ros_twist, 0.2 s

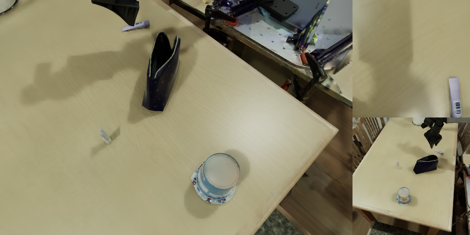R 420 -126 124, 23 -21 -95, -58 -82 4, 42. Camera 656 320 542, -28 -34 -90, -75 66 -2

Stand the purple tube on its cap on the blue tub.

twist: {linear: {x: -0.063, y: -0.066, z: -0.040}, angular: {x: 0.17, y: 0.26, z: 0.05}}
gripper: {position: 0.041}
